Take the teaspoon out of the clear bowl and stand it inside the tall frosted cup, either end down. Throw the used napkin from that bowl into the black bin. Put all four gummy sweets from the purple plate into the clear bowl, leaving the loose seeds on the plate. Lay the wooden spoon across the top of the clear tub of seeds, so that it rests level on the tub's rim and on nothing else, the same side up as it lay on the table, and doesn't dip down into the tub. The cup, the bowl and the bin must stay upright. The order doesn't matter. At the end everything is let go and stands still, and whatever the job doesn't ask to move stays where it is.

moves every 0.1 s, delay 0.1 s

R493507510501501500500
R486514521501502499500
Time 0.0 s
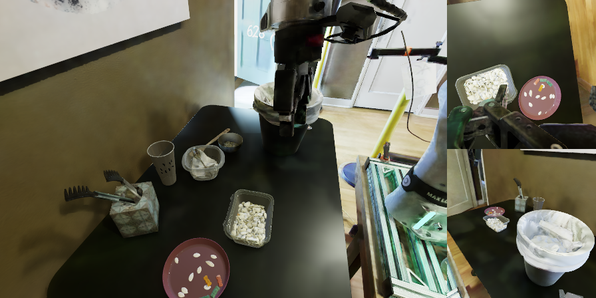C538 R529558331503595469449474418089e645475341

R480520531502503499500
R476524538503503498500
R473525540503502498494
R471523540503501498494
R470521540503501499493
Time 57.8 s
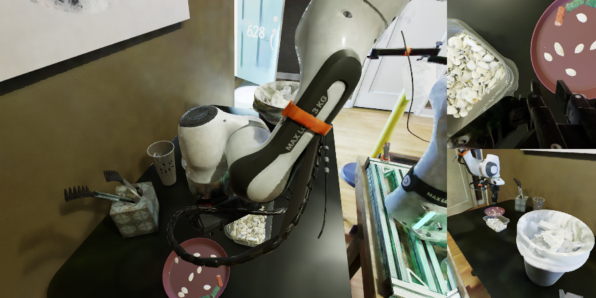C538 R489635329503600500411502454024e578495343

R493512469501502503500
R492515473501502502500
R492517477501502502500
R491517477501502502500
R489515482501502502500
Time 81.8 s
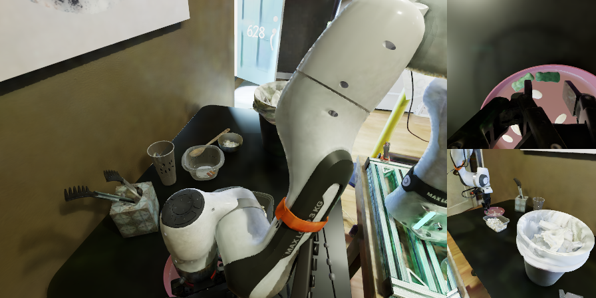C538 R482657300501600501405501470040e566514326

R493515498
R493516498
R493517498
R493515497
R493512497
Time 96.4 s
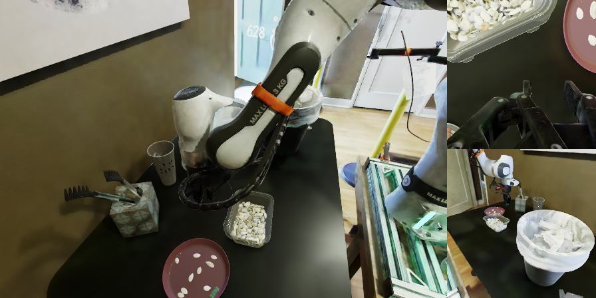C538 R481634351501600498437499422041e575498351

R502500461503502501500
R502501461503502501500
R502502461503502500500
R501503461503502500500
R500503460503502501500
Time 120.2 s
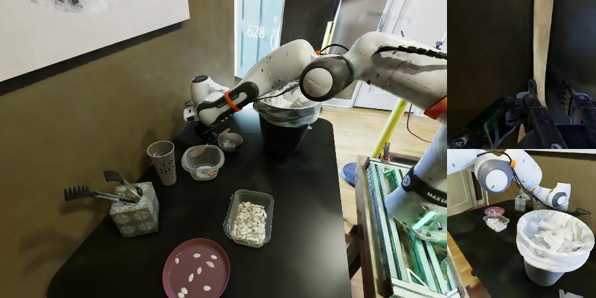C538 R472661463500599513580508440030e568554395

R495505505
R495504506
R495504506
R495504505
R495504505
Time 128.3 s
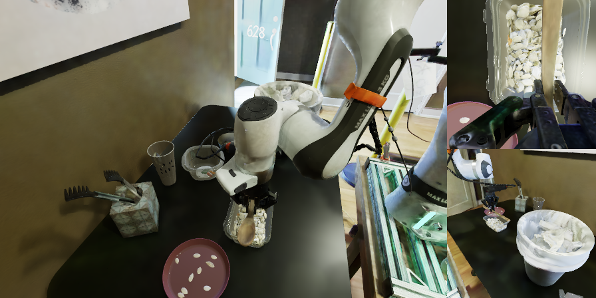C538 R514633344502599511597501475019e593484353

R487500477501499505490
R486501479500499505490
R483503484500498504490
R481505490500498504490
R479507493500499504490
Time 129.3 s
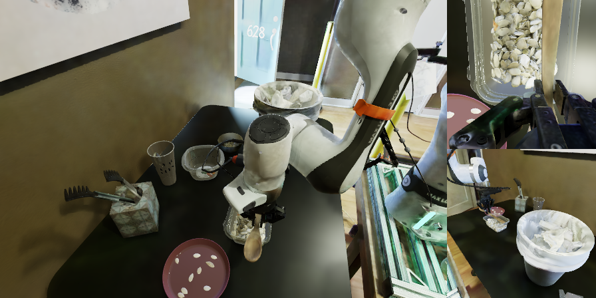C538 R518639338501599512597502475019e590486352

R476501495500498504490
R475498495500498504490
R474497495500499504490
R474497495500499504490
R474497495500499504490
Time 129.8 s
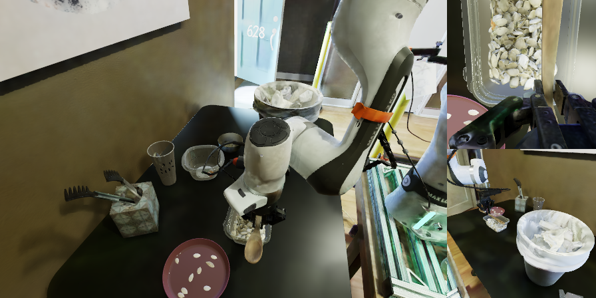C538 R518640337501599512597502475019e589487352

R477498495500499503490
R483499496
R490501498
R497501500
hold
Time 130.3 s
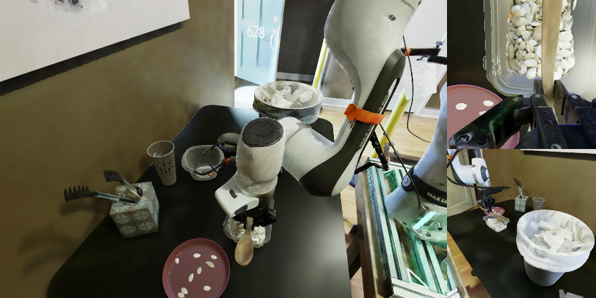C538 R512639336498599512597505476019e587488352

R502499501
R502498501
R502498501
R502498501
R502498501
R502498501
R502498501
R502498501
R501502500
R501506500
R500509499
R500511499
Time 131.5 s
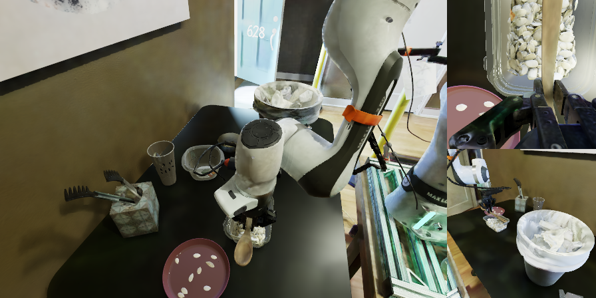C538 R511640336498599512597505476019e586489352

R499514498
R498515498
R497516497
R495513497
R494511496
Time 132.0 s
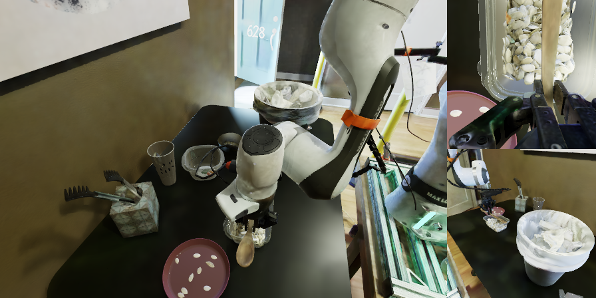C538 R513642337499599513597504476019e585490352

R494508496
R494507496
R494506496
R494506496
R495506497
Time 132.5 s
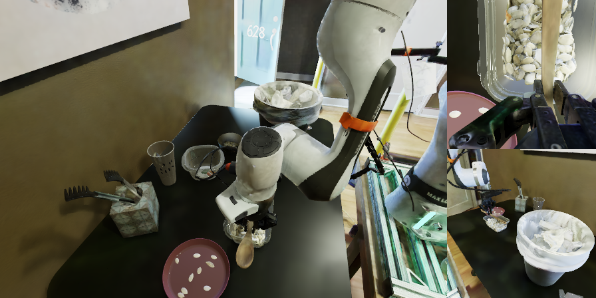C538 R512644336499599513597504476018e584491352

R497505498
R498503499
hold
hold
R500498500
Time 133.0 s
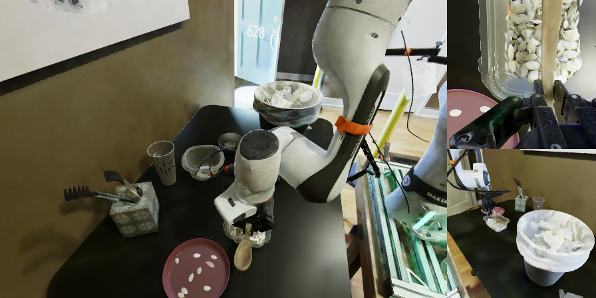C538 R511645336498599512597504476018e582492352

R501498500
R501498500
R501498500
R501498501
R501498501
R501498501
R501498501
R501498501500501501520
R501498501500501501520
R501498501500500501520
R502499501500500500511
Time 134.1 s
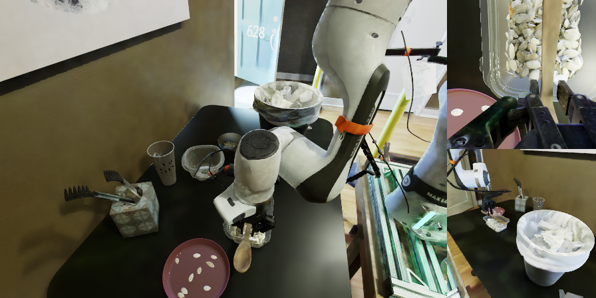C538 R511645335498599512597505475031e582492352

R503500500
R503500500
R503500500
R502500500
hold
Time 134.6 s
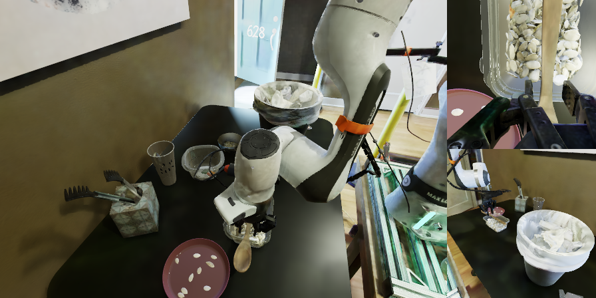C538 R511645336498599512597505476038e583492352

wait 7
R502490500
R503480500
R504460500500500500510
R506443500500500499510
R506435502501499499528
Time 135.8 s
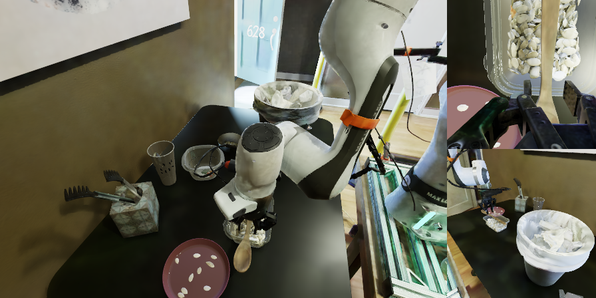C538 R511640335497599511596506474045e586489351

R506433503501498498520
R506435503501497498540
R506439502501497498531
R506458501500498498522
R507476500500498497513
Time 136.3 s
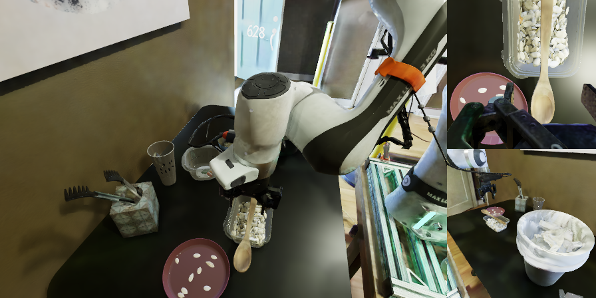C538 R509616335495599512596508474080e602480348

R507492500500498497505
R506501499499498496500
R505503499498498496500
R503502498498498497500
R501501498499498498500
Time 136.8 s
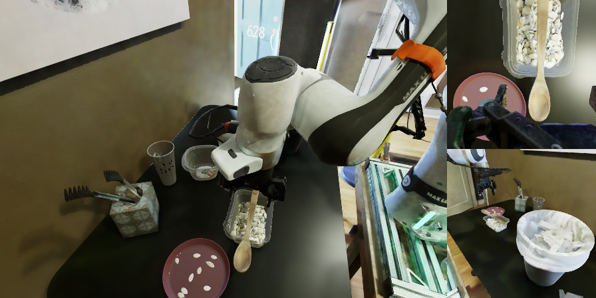C538 R511612336496599513596507474090e607478346

R500500498
R499500498
R498500498
R497500499
R497500499
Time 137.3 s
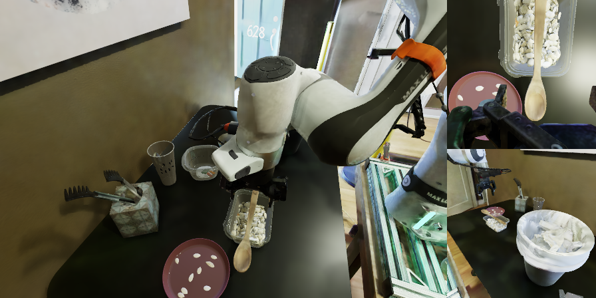C538 R512612336497599512597506476090e607478346

R497500500
R497500500
hold
hold
hold
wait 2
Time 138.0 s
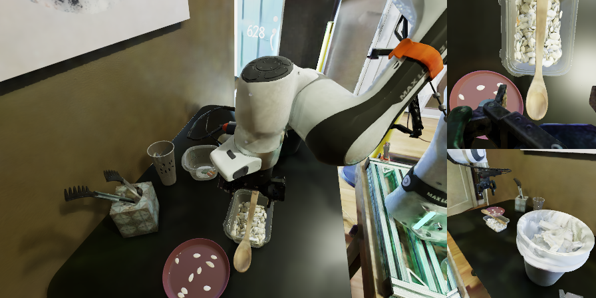C538 R511612335497599512597505476090e607478346

hold
hold
hold
hold
hold
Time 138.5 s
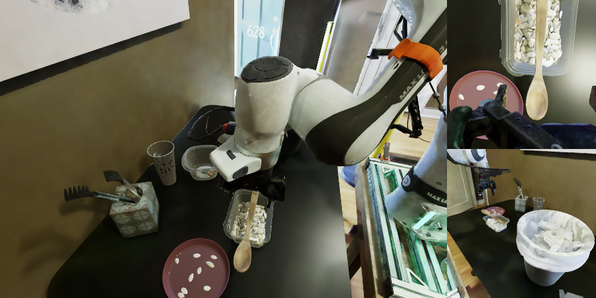C538 R511612335498599512597505476090e607478346

hold
hold
hold
hold
hold
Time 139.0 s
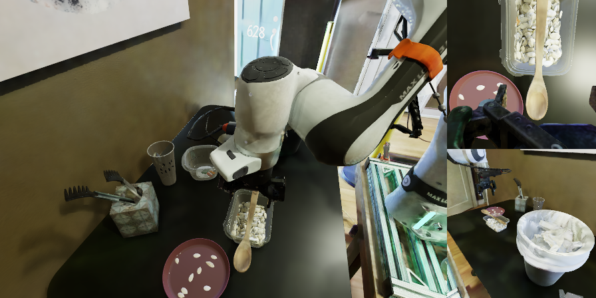C538 R511612335498599512597505476090e607478346

hold
hold
